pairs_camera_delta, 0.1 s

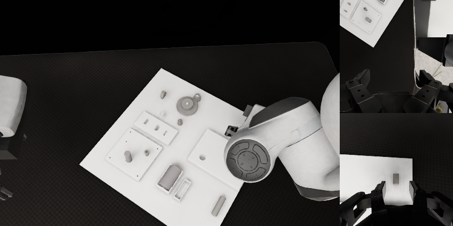R 218 67 797, 29 -3 96, 87 42 -25, 42. L -244 79 472, 1 50 86, 2 86 -50, 85. Camera 771, 0 -50 -87

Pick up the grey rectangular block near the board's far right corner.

R: position x=-1 y=+1 z=+10 rotation rx=+0.7 ry=+0.1 rz=+0.7
